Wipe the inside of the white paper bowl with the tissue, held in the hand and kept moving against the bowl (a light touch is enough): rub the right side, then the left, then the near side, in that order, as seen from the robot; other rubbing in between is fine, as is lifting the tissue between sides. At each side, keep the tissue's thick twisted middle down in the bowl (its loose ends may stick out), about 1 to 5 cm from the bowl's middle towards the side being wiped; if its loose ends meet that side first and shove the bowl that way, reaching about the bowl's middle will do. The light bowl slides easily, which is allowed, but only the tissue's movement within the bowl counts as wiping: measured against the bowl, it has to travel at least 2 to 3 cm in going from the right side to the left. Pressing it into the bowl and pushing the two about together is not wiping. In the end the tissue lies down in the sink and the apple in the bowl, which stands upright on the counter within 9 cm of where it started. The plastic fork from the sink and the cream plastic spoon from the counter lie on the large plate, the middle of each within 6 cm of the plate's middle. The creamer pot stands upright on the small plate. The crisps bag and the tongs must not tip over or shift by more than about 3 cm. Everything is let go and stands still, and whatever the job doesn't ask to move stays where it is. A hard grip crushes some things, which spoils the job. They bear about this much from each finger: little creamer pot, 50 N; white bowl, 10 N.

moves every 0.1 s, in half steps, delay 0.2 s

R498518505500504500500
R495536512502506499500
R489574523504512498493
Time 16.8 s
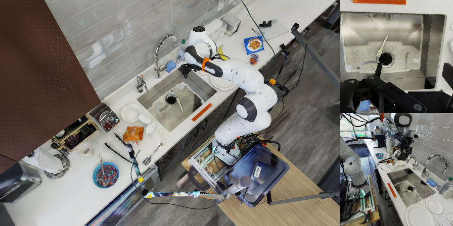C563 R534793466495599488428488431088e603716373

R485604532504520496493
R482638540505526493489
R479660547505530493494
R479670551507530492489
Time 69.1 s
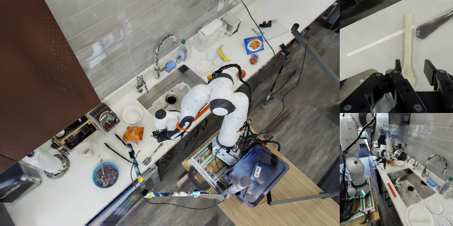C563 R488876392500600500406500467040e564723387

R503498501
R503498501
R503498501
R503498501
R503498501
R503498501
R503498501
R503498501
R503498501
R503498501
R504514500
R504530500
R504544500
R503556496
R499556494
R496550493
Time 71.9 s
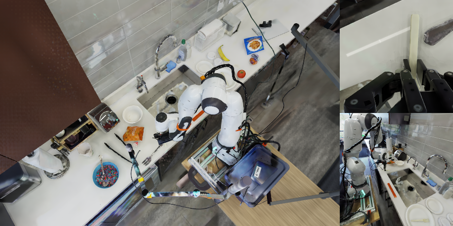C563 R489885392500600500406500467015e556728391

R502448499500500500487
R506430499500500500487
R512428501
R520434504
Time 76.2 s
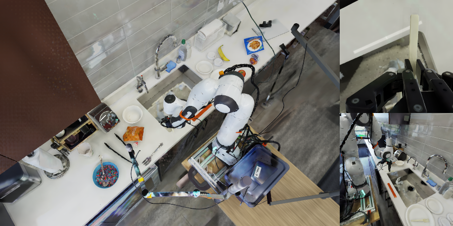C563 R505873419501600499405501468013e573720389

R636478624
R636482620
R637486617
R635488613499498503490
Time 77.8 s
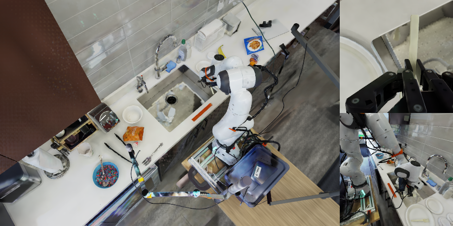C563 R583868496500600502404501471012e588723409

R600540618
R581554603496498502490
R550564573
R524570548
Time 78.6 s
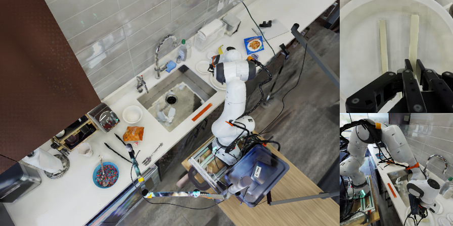C563 R610880522501600499404501471012e590739433

R496508513
R497504513
R497500513
R496500513
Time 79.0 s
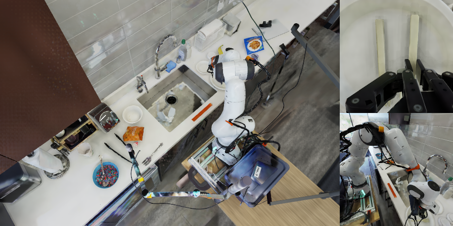C563 R609883522501600498404500471012e589741436

R495500512504500503518
R495502512504500503518
R498502510504500503517
R499502507503500501509
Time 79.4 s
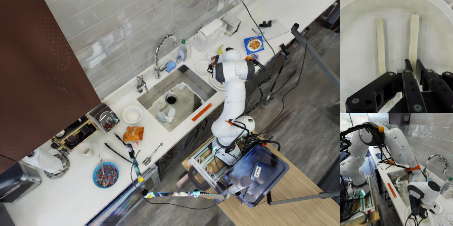C563 R609883523501600498404500471017e590742436

R502502504
hold
hold
hold
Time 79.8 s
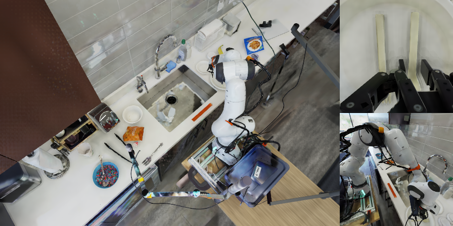C563 R609883524500600499404500471030e590742436

hold
R500482500
R500464500
R521440503
R541420502
R585410504497500499521
R622408506496498500521
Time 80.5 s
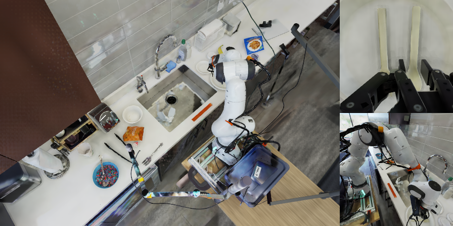C563 R609880527500600502404500471030e591741436

R650420509493498499537
R666434513493498499527
R657450515493498499533
R646466518492498497524
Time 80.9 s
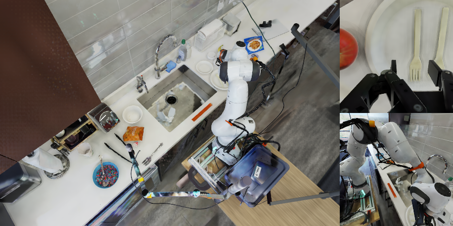C563 R626868530499600503404500472056e596739433

R611490516490498498518
R582508517490498498510
R546522511490498498500
R519528506493498499500
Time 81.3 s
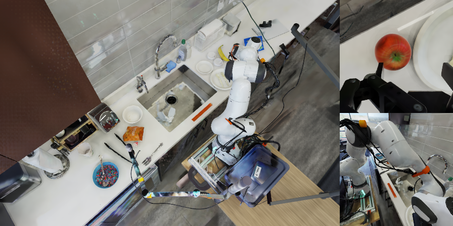C563 R648863533499600503404500472087e604741435

R503520501493498499500
R497510499494498501500
hold
R496494497
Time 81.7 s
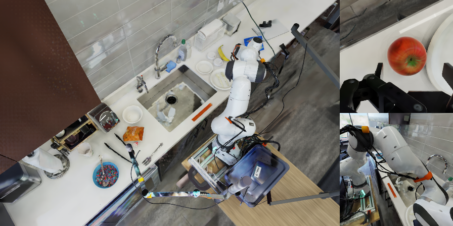C563 R653867534500600502404501471087e606745438

R496492496
R495494494
R496494493
R497496495
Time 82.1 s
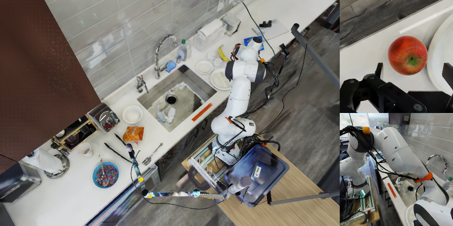C563 R653867535500600502404501471087e606746439

R500498496
R503498496
R503500496
hold
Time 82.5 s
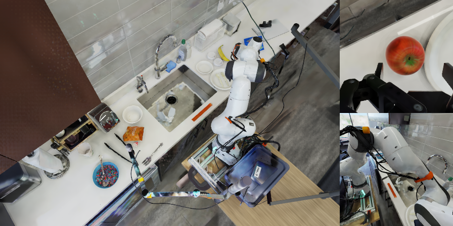C563 R652866534499600500404499470087e606746439

hold
hold
hold
hold
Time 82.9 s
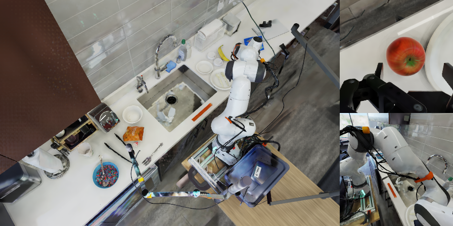C563 R652866534499600500404499471087e606746439

R503520501
R508538503
R509558504
R511570508
R510564515
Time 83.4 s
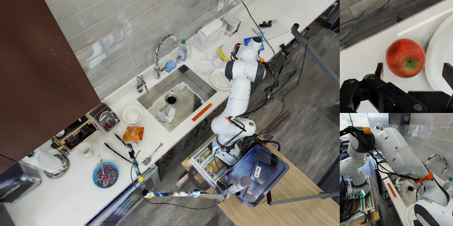C563 R652868533499600498404499471087e606747440

R509554518506500499500
R508538521506500499500
R506526521509500500500
R504514521509502500500
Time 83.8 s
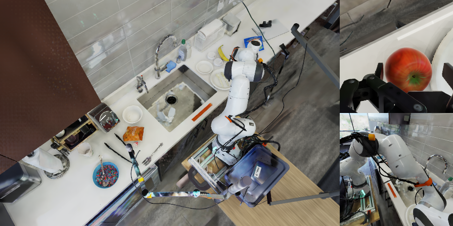C563 R653877532500600496404499471087e606751443

R503508519510502502500
R501506520508500503500
R502506517507500501500
R502506517507500501460
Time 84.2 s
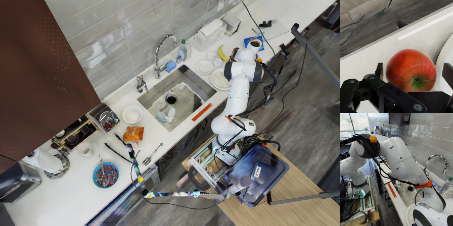C563 R653879533500600496404499471087e606752444

R502506517507500501460
R503506514507500501460
R503504510505500502460
R504484504503500501460
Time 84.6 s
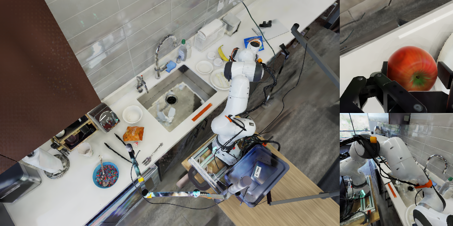C563 R653879534501600498404500471070e606752444

R504462503501500502460
R505438502500500500460
R504416500
R501414493
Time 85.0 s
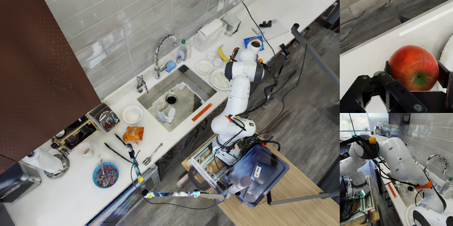C563 R654878535500600500404500471067e607752444

R501420484
R501442479
R499462476493500499490
R499476476493500499490
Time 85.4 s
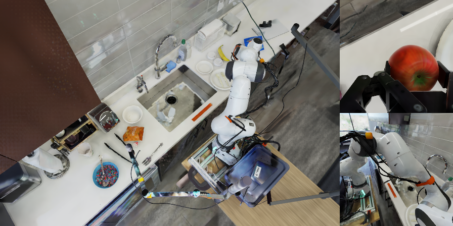C563 R655871538500600503404501471067e607749442

R499482476493500499490
R498482474493500499490
R498482474493500499490
R500482478493500499490
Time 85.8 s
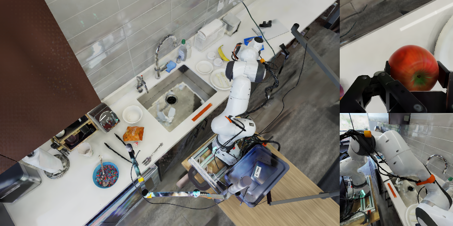C563 R655868538499600503404500471067e607748441

R498484483
R496488488
R496496493
R496502496
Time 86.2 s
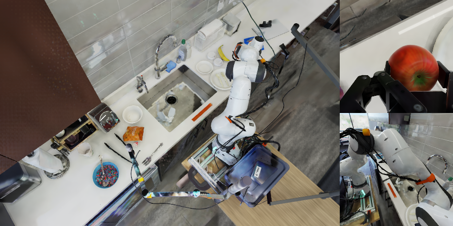C563 R655866536499600500404499470067e607747440

R496504497
R498504501
hold
R502500504
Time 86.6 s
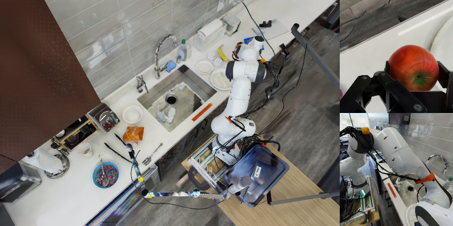C563 R655866535499600499404499471067e607746439

R504500503
R504500503
R502500504
R502502504
R500502504
R500502504
R500502504
R502502504
R502502504
R502502504
R484500495
R465500484
R425498462500504500490
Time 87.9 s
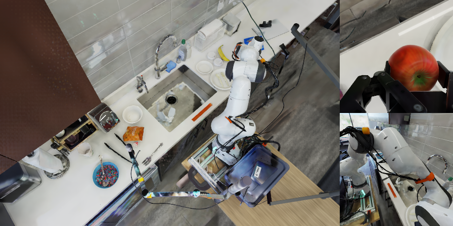C563 R655866535499600499404499471067e606746439

R392494440500508500490
R358488417500510500490
R339482402500512500490
R331478390500512500490
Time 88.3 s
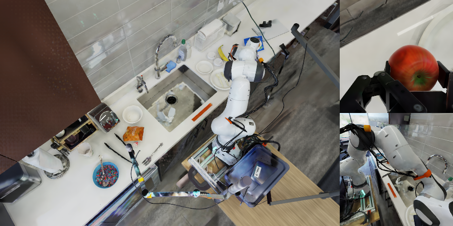C563 R645867532500600499404500473067e603743437

R330478384501512502490
R335478381501512502490
R340478381503514501490
R343478384503514501490
